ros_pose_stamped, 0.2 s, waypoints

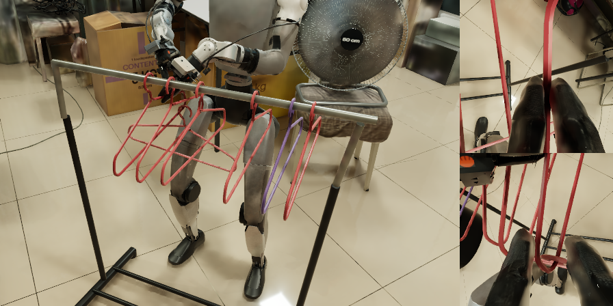R 217 -124 833, 62 59 -52, 31 -79 -52, 25. L 323 -88 838, 60 -47 -65, -9 -84 53, 6. Camera 1146 467 1317, -77 -33 -55, -42 91 5
right_pose: {position: {x: 0.2171, y: -0.1240, z: 0.8334}, orientation: {x: -0.870, y: -0.043, z: -0.375, w: 0.318}}
right_gripper: {position: 0.0252}
left_pose: {position: {x: 0.3226, y: -0.0878, z: 0.8380}, orientation: {x: 0.908, y: 0.047, z: 0.313, w: 0.275}}
left_gripper: {position: 0.0060}

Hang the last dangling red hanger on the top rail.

right_pose: {position: {x: 0.2248, y: -0.1400, z: 0.8309}, orientation: {x: -0.847, y: -0.123, z: -0.429, w: 0.290}}
right_gripper: {position: 0.0264}
left_pose: {position: {x: 0.3225, y: -0.0877, z: 0.8381}, orientation: {x: 0.908, y: 0.047, z: 0.313, w: 0.274}}
left_gripper: {position: 0.0000}
